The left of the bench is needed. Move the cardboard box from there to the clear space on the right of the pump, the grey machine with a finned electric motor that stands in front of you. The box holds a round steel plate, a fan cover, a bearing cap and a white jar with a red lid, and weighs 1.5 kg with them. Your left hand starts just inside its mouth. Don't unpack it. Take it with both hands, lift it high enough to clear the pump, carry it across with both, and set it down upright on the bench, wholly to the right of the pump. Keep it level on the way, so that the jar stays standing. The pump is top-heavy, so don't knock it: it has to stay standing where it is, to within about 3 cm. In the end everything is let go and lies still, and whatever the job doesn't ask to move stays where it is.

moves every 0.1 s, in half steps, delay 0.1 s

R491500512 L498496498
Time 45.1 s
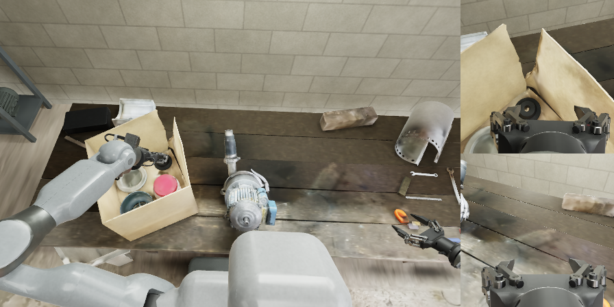C560 R658737316464559572589499545090e632712190 L434736382517581556595501470090e389639267

R481500527502500504500 L496492496502498500500
R464496544504500506500e510478502 L492486494502496500500e524462489
R456494554504502506500e512472501 L492486490502494500500e534448488
R446500551500500506500 L485484489502494502500
R442498551502498506500 L485488485502494500500
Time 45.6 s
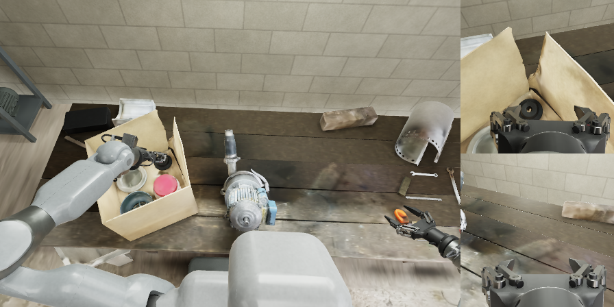C560 R651736326463556575590502543090e633710191 L432733381515580558597501474090e393633265

R444492553504498506500 L487486489504494500500e519468481
R444488553504500506500e515482511 L487488487504494500500e527460483
R442486551504500506500e514474509 L483490485502494502500
R442496543502500506500 L485492485502494500500
R440494543502500506500 L485490487502494500500
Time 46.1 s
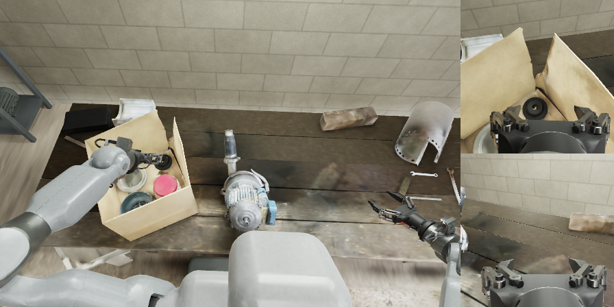C560 R638733339462550577591505542090e636708194 L428730378511579561598502479090e396628260

R438490547504500506500e515482515 L485490485502494500500e519476481
R438486547504500506500e519470517 L485492487504494500500e523472483
R436496539500500506500 L483492485
R434494539500500506500 L483496483502494500500
R434490539502498506500e519476523 L483494485502494500500
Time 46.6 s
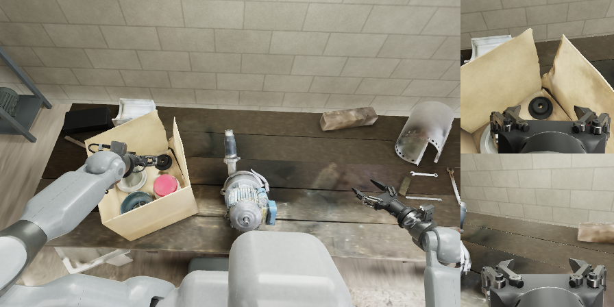C560 R626730349461546580591509540090e639705198 L425728375509577563599502484090e398625255

R434486539504498504500e521468525 L485496485502494500500
R434494537500500504500 L483494485504494500500e511486479
R432492535500500504500 L485494485504494498500e513486481
R429490533502498504500 L485496483502494500500
R427488533502498506500e522472535 L483496485502494500500
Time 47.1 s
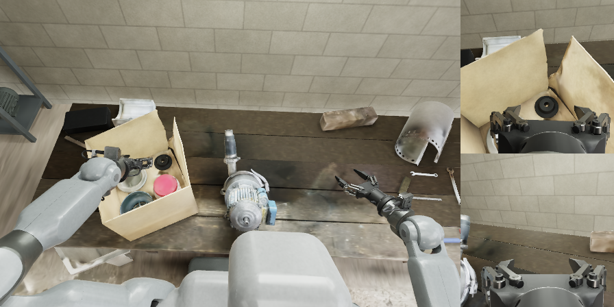C560 R611727359460542581591512538090e644702205 L421726372506575566599502489090e399623250

R429488533502500506500e522466539 L483496485502494500500
R427496529 L483496485504494500500
R423494530500500504500 L483496485504494500500
R425492529 L483498485
R423490528500498504500 L483498485502494500500
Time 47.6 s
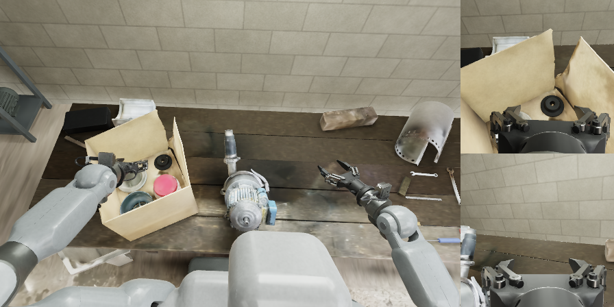C560 R595725367460539583592516536090e649697215 L416725369503574568600502494090e399623245

R423488528500498504500 L483496485504494500500
R423490526500498504500 L485498485502494500500
R423490524500498504500 L483498485502494500500
R421492522500498504500 L483498485504494500500
R421492522500498504500 L481498483504494500500
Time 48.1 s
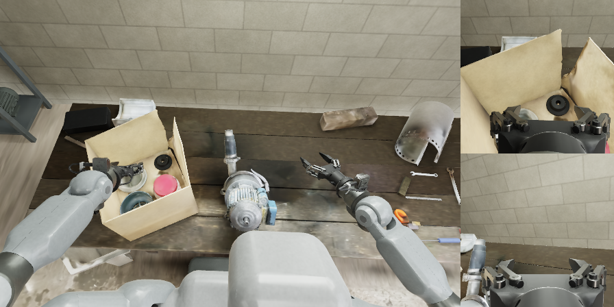C560 R579722374460537584591520535090e652692229 L412724365499572570600501500090e399623240

R421494520498498502500 L483498483502494500500
R419494518498498502500 L481498485502494502500
R419492518498498502500 L483498485502494500500
R419494516498498502500 L483498485502494500500
R417494516498498502500 L481498485504494500500
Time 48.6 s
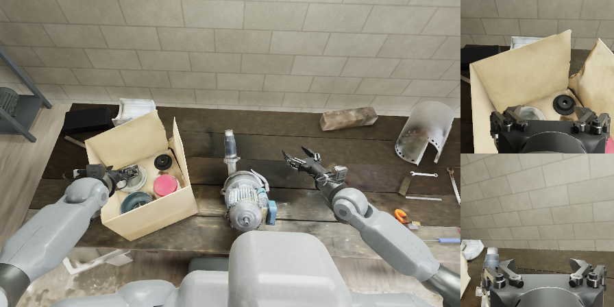C560 R562720380460537584591523533090e653686247 L408724362496570571600501505090e400623235

R418496512496498502500 L483500485504494500500
R416496510496498502500 L483500483502494500500
R416496512496498502500 L481498485502494500500
R416498510 L481498485504494500500
R418496510498498502500 L483500485504494500500
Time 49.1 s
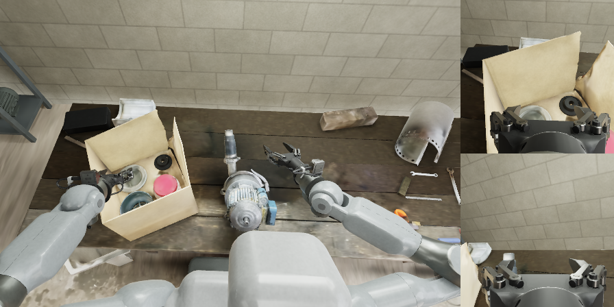C560 R544719384460538583591527531090e649680268 L403723358492568573600500510090e401623231

R416498508496498502500 L483502483502494502500
R418500508494496502500 L481500485502494502500
R418498508496496502490e456492578 L483500485502494500490
R418498508496498502490e452494578 L481500485504494500490
R418502504494498502492 L481500485504494500493
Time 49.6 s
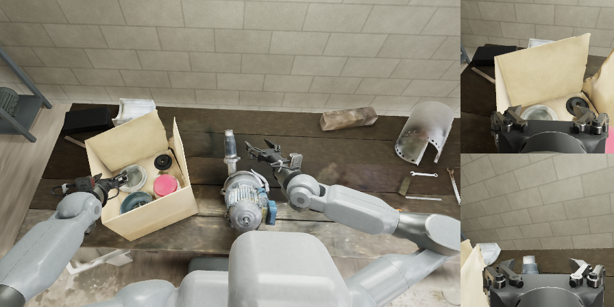C560 R527718386459540582590530530086e640675287 L399723355489566574599500515085e402623227

R416502502494498502492 L483502483502494500492
R418502502494498502493 L483500483502494500493
R418502500494498502495 L483500485502494500495
R418502500494498502492 L481502485504494500492
R416504498494498502493 L481502483504494500493
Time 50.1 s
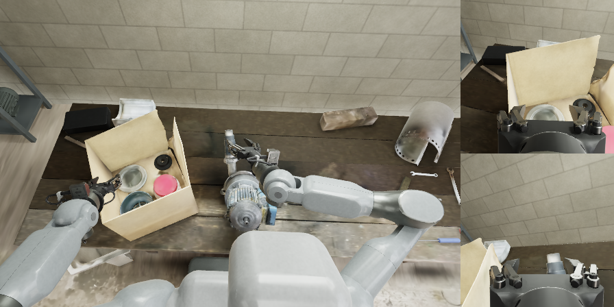C560 R507718388458544580590535528073e625673304 L394723351485564576598499521073e403623223

R420504498494498502495 L483502483502494500495
R420506496494496502492 L483500485502494500492
R418508496494498502493 L483502485502494500493
R422508496494498502495 L483502485502494500495
R418510492494496502495 L483502485504494500495
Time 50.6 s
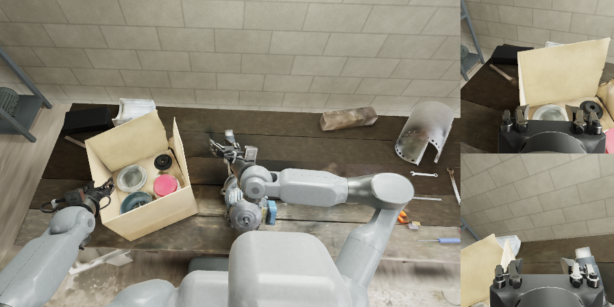C560 R490720388457547577589538527063e611672314 L390724347481562576597498525063e404623220

R422512494492498502500 L481502485504494502500
R422514492492498500500 L481504483502494500500
R422512492494498502500 L483502483502494500500
R427514489494498502500 L485500487502494500500
R439516489494498502500 L487502489502494500500
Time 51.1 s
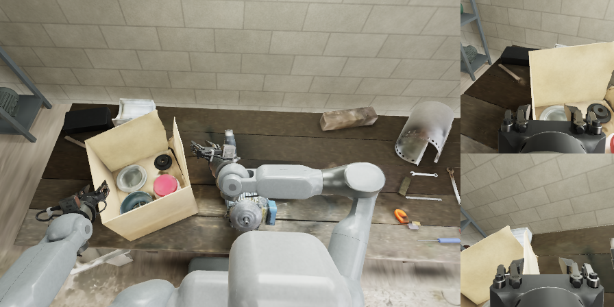C560 R472722387456550574588541525060e596672322 L386724344477560576595498530059e405623218

R450512492494498502500 L488502491
R472508495 L494502492
R478506495 L496500494502498500500
R478508495 L496498496
R476510495498500500500 L496500494
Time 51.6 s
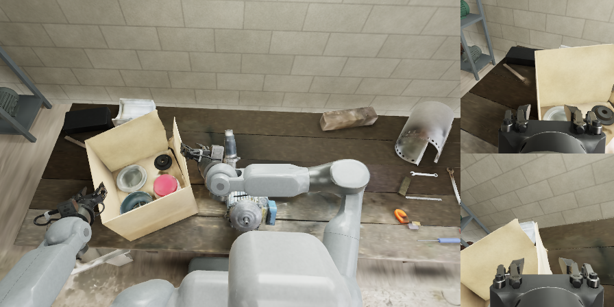C560 R464724385454552572587542524060e588674325 L384725342475559577594497533059e406623217

R480508497 L496500496
R484508497496500500500e486516505 L496500496502498500500
R486506497e490518504 L496500496
R486506499 L498502496
R486506497 L498500496
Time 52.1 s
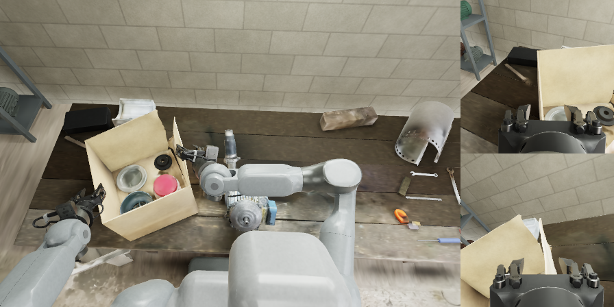C560 R460726385454553571587543523060e584676326 L383725341475559577594497534059e406623216

R486504497
R492502498
hold
hold
hold
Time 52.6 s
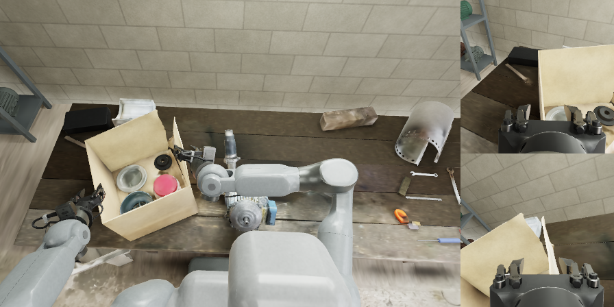C560 R458727384454553571587543524060e582677327 L383725341474559577594497534059e405624216

R500520494 L500518494
R499538488 L498534490
R499562486 L502558490
R498572490 L500570494
R500566494498498500477 L502564496498498498478
R500552494498498500477e502538502 L500550496498498500478
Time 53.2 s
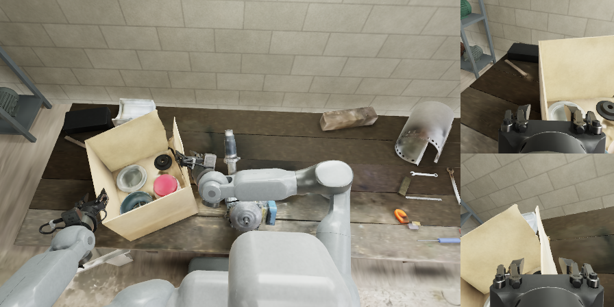C560 R458739383454553571587543524053e582682327 L382737340474558577594497534052e401626220

R502526500498500500460 L500526498498498500460
R502512500498500500460 L500512498498498500460
R502500502500500500470 L500502500500500500470
R506502504500502500486 L500504498500500500489
R506502504500502500486 L496504498498500500494
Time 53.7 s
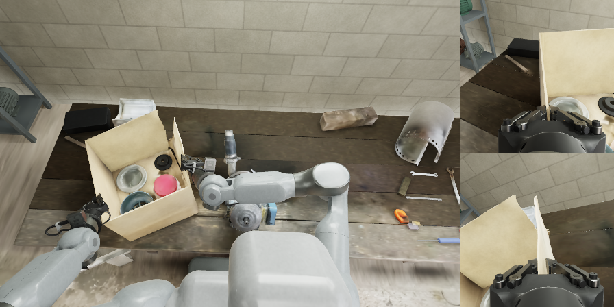C560 R457742382453553570586544525016e582686327 L383739340474558577594497534007e398628223

R506502504500502498486 L496504498498500500494
R506502504 L496504498498500500494
R506488504 L498490498
R506474504 L498476498
R504446506 L496446500
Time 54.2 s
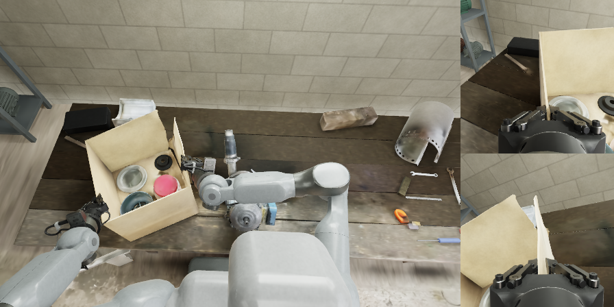C560 R457742382454554570587543524015e581685327 L383739339474560576594497534007e399627222

R503420512 L494422506
R501390520504502506490 L491398516506502504494
R501372522506504506488 L491386522506502504494
R499366524506506506488 L487382531506504504493
R497368524506506506488e494454494 L484382535506504504493
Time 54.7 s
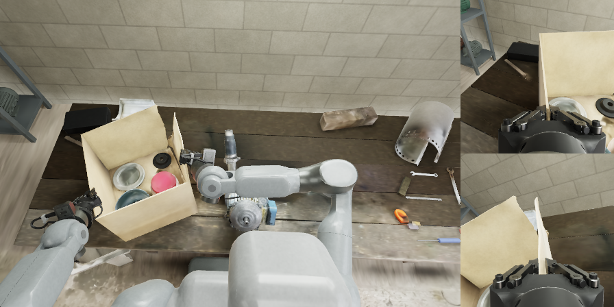C560 R458726381455557569588542522013e582677327 L384722340476562575594496533008e409621214

R497386524506506506490 L484398533506504504493
R497402522506506504490 L483412529506504506493
R497436516506502504490 L487446517506502504493
R497458512506502504490 L490468510506500504493
R498476510 L492482506
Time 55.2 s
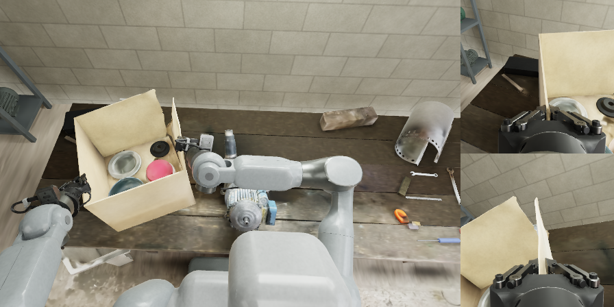C560 R458710384457556571588542520014e580670326 L383706344479560577595496530008e415619211

R498476508 L492484506
R498476510 L492484506
R498476510 L492484506
R498480508 L492486504
R498484506 L494490502
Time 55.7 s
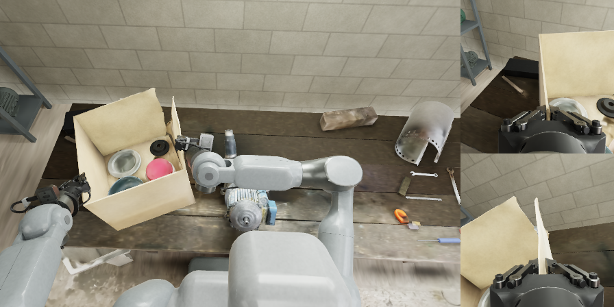C560 R458708384458555572588542520014e580669326 L382705345478559578595496530008e415619211

R500490504 L496496500
R500492504 L496496500
R500494504 L496498500
R500496504 L496498500
R500496504
R502496502
R502496502
R502496502
R502496502
R502496502
R502496502
R502496502
R502480506 L496484504
R502466508 L494468510
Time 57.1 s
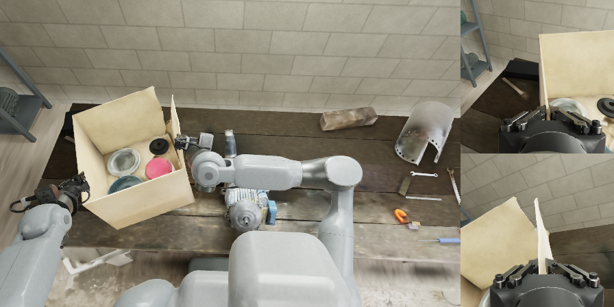C560 R458707385457554572588543520014e580669326 L382704345478559578595497530007e415619211

R505440512500504502490 L493444520500504500494
R505428512500508502490 L491430528
R509408518502508500490 L494410538502506502493
R515398519502508500490 L498398544502508502494
R529394521502510500490 L510396550502510502494
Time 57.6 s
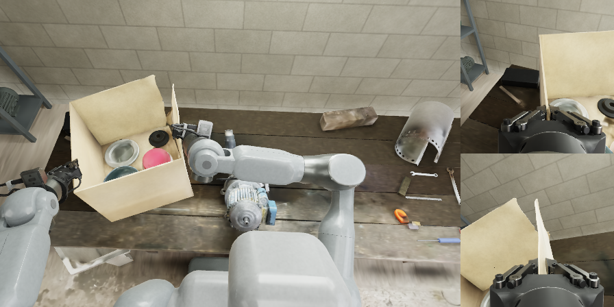C560 R460692387460554574589543516014e579662324 L382689351482560578597496526007e418617213

R537398520502512500490 L518398551502510502494
R555408521502512500490 L536408552502510500494e540460544
R567416521500510500490 L550416552502510500494e552456548
R575438519500510500490 L560440547500510502494
R575456515500510502490 L560460541500510500494
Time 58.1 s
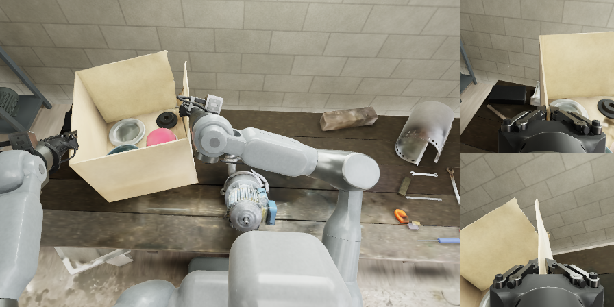C560 R473668393468554578590543507014e582652320 L392665365489559580599497516007e425609221

R569470513500508500490 L556472535500508500494
R571480513500508500490 L560482535500508500494e527482529
R577486512502508500490 L564488537500508500494e525484529
R577492510500508500490 L566494535500508500494
R576496508500508500490 L566498535500508498494
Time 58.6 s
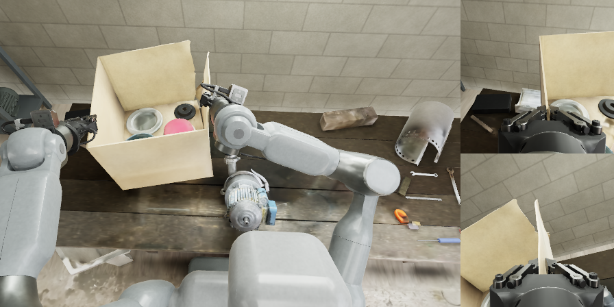C560 R489664395473554580590543501014e592651317 L406661372494559581599497510007e430605228

R576498508500508500490 L566498535500510500494
R574500509500508500490 L564502535500510500494
R574500509500508500490 L564502535500508498494e489500525
R576500506500508500490 L566500535500508498494e483502527
R574502507500508500490 L566500533500510498494
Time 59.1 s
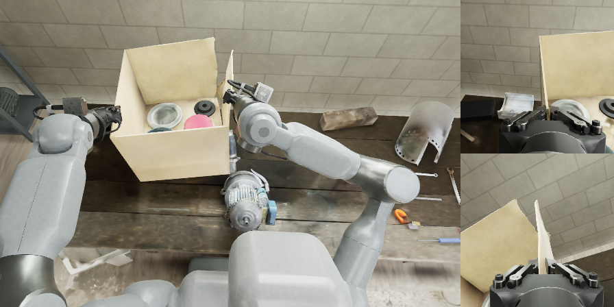C560 R506663398479554582590544494014e603653313 L422661381499559581600498502007e432604234

R574502505500508498490e547500472 L566502531500510498494
R574502505500508498490e545498470 L566502533500508498494
R574500505500508498490 L566500533500508500494e484504533
R574500505500508500490 L566498533502508500494e475508531
R574502501500508500490 L568498531502510498494
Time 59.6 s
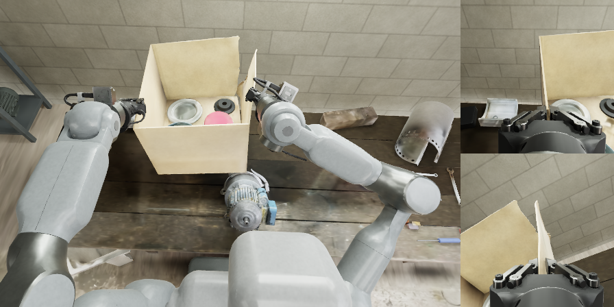C560 R526663399486554583589544487014e614654307 L440661389506559580600498494007e432603243

R574504501500508500490 L568498531500510498494
R572502501500508500490 L567498529500508498494
R574502501500508498490e538500466 L567498529500508498494e482508539
R572502499500508498490e536498464 L567500527500508498494e470512539
R572500497500508498490 L569498527500510496494
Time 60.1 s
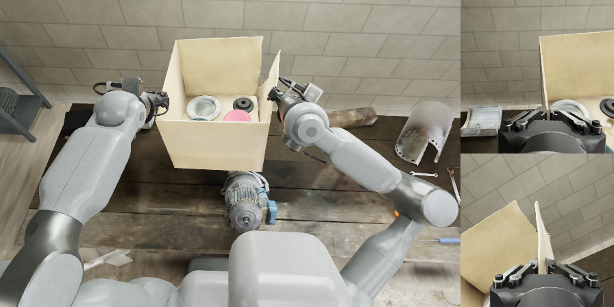C560 R542663400491554584588544481014e623657301 L456661396511559580599498488007e432603251

R574500497500508500490 L569498527500510498494
R572502495500508500490 L567498525500510498494
R572502495500508500490 L569498523500508498494e484512543
R572502493500508498490 L569498521502508498494e476516545
R572500493500508498490e530502463 L571498521502510498494
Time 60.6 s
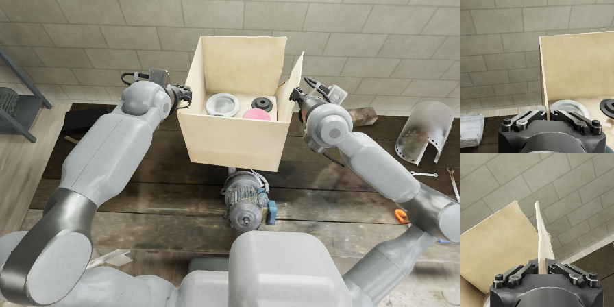C560 R561663399498554584586544474014e631659292 L475661402518559579598498479007e432605262

R572500491500508500490e530502459 L571498519500508498494
R574500491500508500490 L573496519500508498494e498512544
R572500491500508500490 L571496517500508498494e486520549
R570502489500506498490 L569496515500508496494
R571502487500506498490 L571496513500508496494
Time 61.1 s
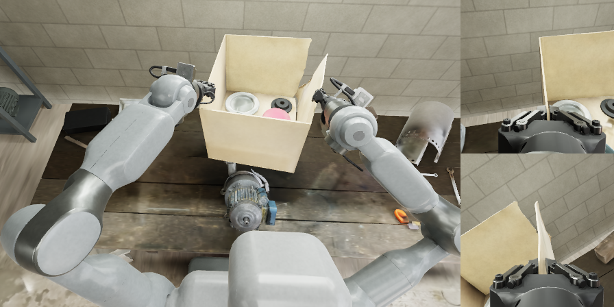C560 R578663397504554584584544468014e638661284 L493662406523559577596498472007e433607272

R571502487500508500490 L571496513500508498494e502516544
R571502485500508500490 L571496511500508498494e492522550
R569502485500506498490e522508457 L572496509500508496494
R569500485500506498490e522506457 L572494507500506496494
R569500483498506500490 L570494505500506498494e510518542
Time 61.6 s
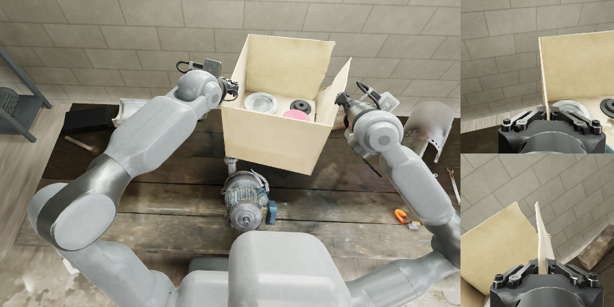C560 R594663394510553584582543463014e643665276 L509662408528560575594498467007e436610281

R569500481498504500490 L572492503502506498494e500524548
R567502481500504500490 L572494503500506496494
R569502481500504500490 L572494501500506496494
R569500479500504500490 L570492499e516520537
R567500479 L568494497500504496494e510526544
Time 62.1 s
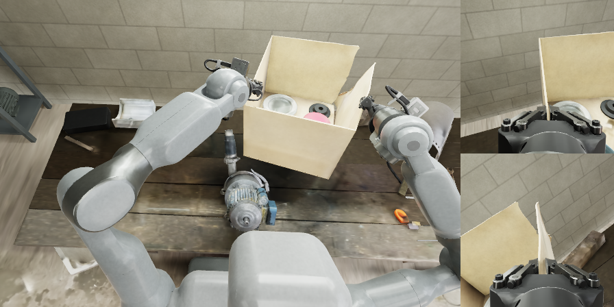C560 R612663390514554583580543459014e648669267 L528662408531560574593498462007e443613290

R567498479500504500490 L570494495500506496495
R569498479 L570494493
R567498479502504502490 L568492491500504498494e526520535
R567502477 L568496489e520528541
R565504477e510518459 L567502487
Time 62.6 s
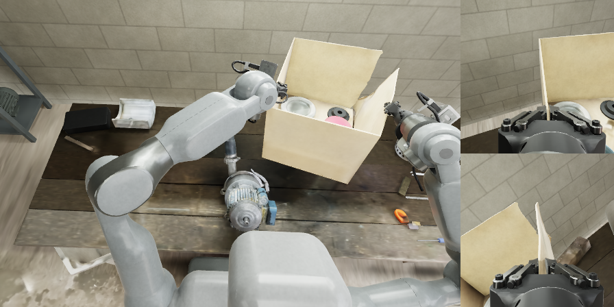C560 R630664385517554583579543456014e651675259 L546662406534559573591498459007e450617298

R567506477500502500490e508518462 L569504487500504498494
R561516477 L561514487e524528533
R557530477 L555526485e516536541
R553540478 L555534481
R541554476 L541546482
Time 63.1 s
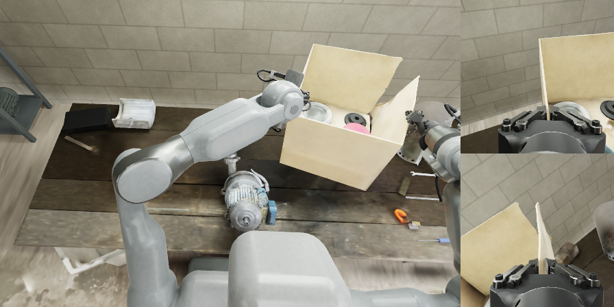C560 R646667380518553583578543455014e653681249 L563666402536559573591498458007e458623306

R529564477 L529556481e500536534
R523572477 L523564481e492548542
R515574479 L515568479
R505576480 L505568478
R501578480 L499568478e482544533
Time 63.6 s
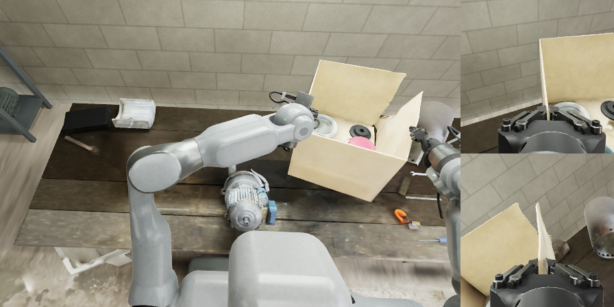C560 R654682375518553583578544455014e653691238 L571681397536559573591497458007e460631313

R499580480 L497568478e478556541
R497580480 L497570476
R497578478 L495568476498498498494
R495580480498496500490 L493570478e485552531
R493582482 L493570480e486564535
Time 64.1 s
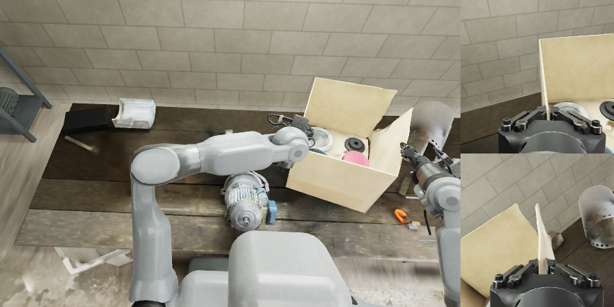C560 R655701370518553583579543456014e651699226 L572700391535558573591497459007e458642320

R493580482 L493572480
R495580484 L493570480498498500494
R495580486498496502490 L493570484
R495582486e490492460 L493572484e497554522
R495582488e492484466 L493574488e495560524
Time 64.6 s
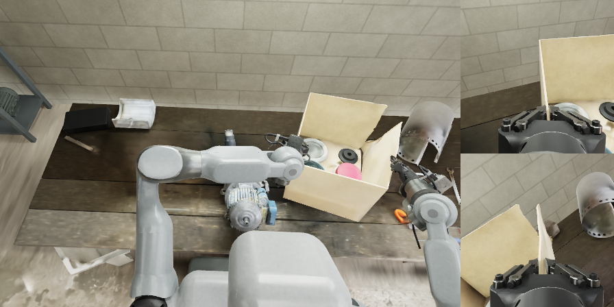C560 R655717367516552584579544458014e648703218 L571716387534559573592497460007e458652325

R496578490 L494572490
R496572492 L494564492
R496554494 L496544496
R498544496 L496534498e496540510
R498536498 L498530500e495544512
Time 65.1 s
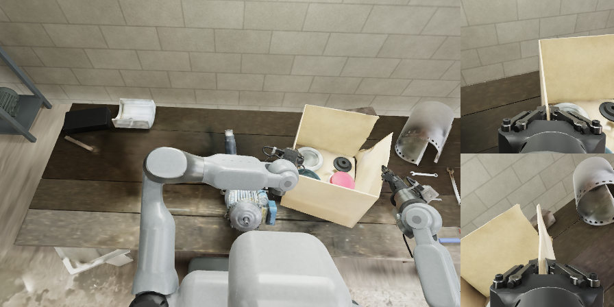C560 R655733366515553583579544458014e647701212 L571731386534559573592497460007e458662329

R496536498 L496530498
R496530498e502484498 L496524498
R494526498e502484500 L494524498
R494528498 L492524498e492536506
R494528498 L492526496e492542508
